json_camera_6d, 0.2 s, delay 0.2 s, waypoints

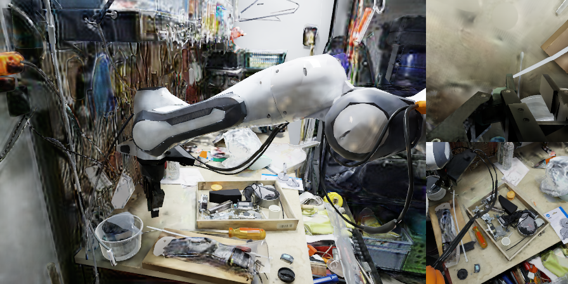R -169 192 805, -5 95 32, 45 31 -84, 32. Camera 527, 1 -94 -34
{"arm": {"position": [-0.169, 0.192, 0.805], "rotation": [0.893, -0.100, 0.440, 0.448, 0.309, -0.839], "gripper": 0.032}}

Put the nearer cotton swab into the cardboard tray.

{"arm": {"position": [-0.172, 0.196, 0.809], "rotation": [0.896, -0.094, 0.433, 0.440, 0.310, -0.843], "gripper": 0.032}}
